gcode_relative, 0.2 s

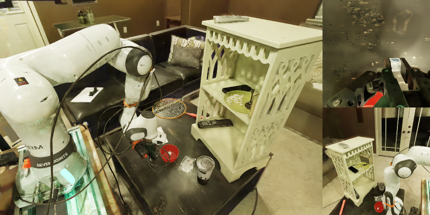R 382 130 25, -1 0 -100, -10 99 0, 16. Camera 114 -496 895, 40 71 -58, 86 -51 -4

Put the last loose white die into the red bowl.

G91 G1 X0.2 Y-0.8 Z25.3 A0.0 B0.0 C0.0 S0.4
